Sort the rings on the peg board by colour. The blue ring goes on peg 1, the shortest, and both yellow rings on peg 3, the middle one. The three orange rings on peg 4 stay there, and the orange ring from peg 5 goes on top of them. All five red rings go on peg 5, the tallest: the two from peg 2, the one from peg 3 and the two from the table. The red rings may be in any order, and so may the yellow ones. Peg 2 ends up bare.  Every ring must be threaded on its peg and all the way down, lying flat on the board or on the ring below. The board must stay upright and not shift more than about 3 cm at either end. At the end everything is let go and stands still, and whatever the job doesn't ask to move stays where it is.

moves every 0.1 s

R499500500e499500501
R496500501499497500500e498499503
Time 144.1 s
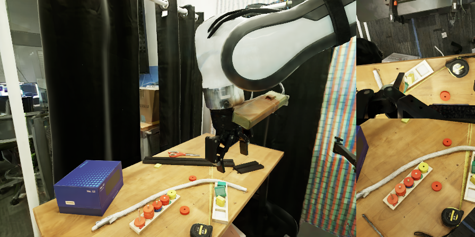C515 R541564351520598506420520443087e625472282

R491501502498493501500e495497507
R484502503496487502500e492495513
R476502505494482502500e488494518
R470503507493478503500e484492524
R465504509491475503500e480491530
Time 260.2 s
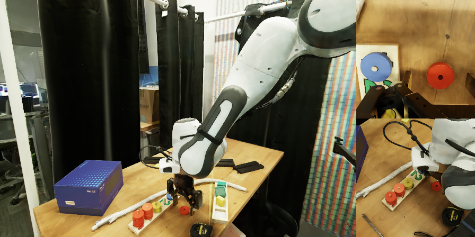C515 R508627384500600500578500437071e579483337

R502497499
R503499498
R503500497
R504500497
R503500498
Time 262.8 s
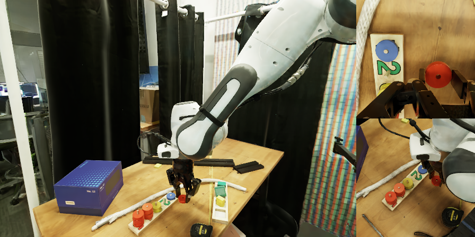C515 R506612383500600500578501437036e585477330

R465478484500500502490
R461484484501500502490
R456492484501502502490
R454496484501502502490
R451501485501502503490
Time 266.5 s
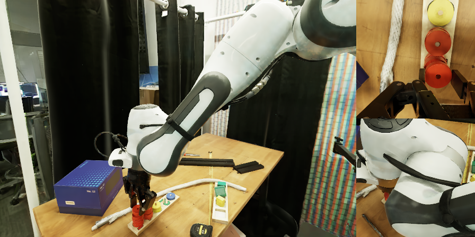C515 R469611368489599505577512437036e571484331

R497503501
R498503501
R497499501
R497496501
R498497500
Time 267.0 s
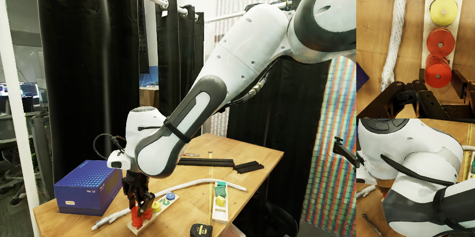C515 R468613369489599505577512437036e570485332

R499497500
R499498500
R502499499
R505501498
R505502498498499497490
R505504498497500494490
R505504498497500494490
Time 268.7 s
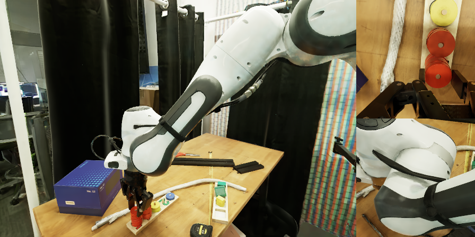C515 R468613369492600504577508437036e569487333

R506496497499500498513
R506495497499500498534
R505492498499500498527
R505488499499500498519
R506484500499500498511
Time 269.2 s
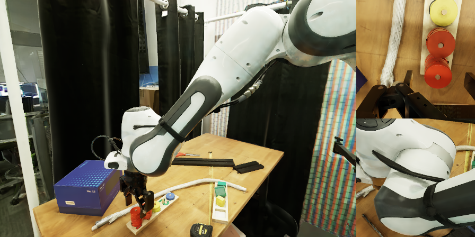C515 R468613369493600504577508437069e569487333

R512476507498500497500
R519469514498501496500
R528462525497501495500
R534457531496501494500
R532455527496500495500
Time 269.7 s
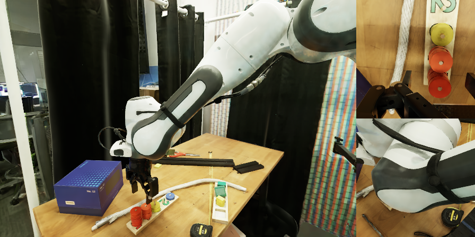C515 R473606378497600503575504434070e572485333

R528455519496499496500
R519461506496498497500
R513466496496497498500
R510475491496497499500
R509482490496497499500
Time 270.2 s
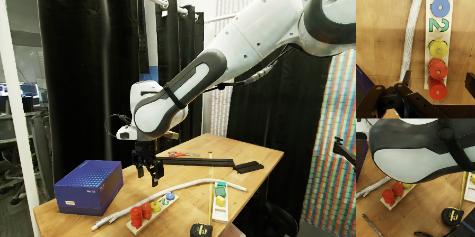C515 R476597384500600503574502433070e575482332

R509487490496497499500
R508489490496497499500
R508489490496497500500
R507489491496497500500
R507489493497497500500
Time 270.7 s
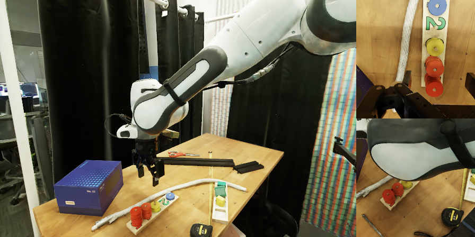C515 R477595382500600501575500434070e576482332

R506492495
R505496497
R504500498
R503503498
R501503499
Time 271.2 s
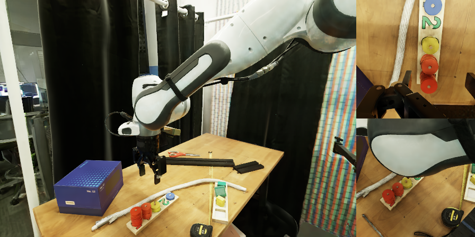C515 R479593381501600499576499435070e578480331

hold
hold
R498500501
R498499501
R498499501
R498500501
R498500501
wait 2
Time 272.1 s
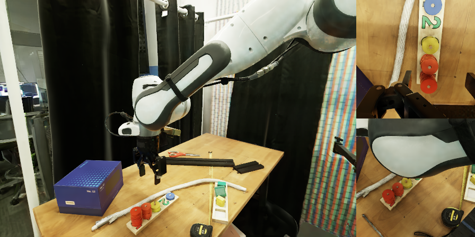C515 R479593381500600499576499435070e578480331

hold
hold
hold
hold
hold
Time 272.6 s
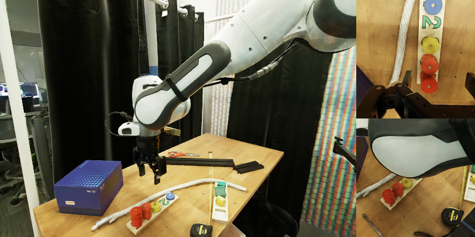C515 R479593381500600499576499435070e578480331

hold
hold
hold
hold
hold
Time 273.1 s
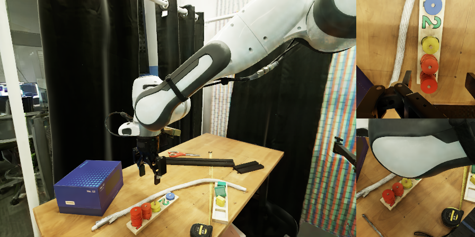C515 R479593381500600499576499435070e578480331

hold
hold
hold
hold
hold
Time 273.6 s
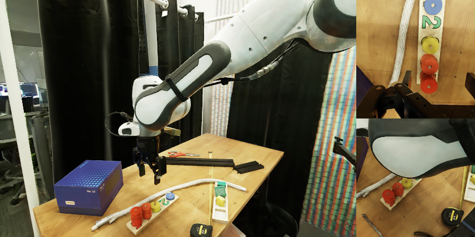C515 R479593381500600499576499435070e578480331

done
